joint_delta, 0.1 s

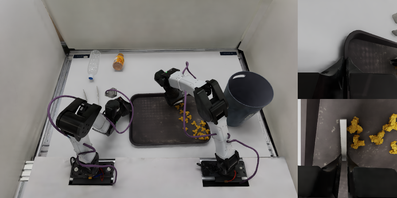R joints 35 128 98 -66 19 106, 347 -88 19, 11 -32 -94, -94 -34 1, 8. L joints -23 103 20 59 -3 -44, 344 143 21, 86 -30 -41, 2 -79 62, 7. Camera -179 21 945, 52 2 -86, 0 -100 -2

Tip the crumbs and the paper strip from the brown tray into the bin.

R525433398540498477492 L501508501501505503493
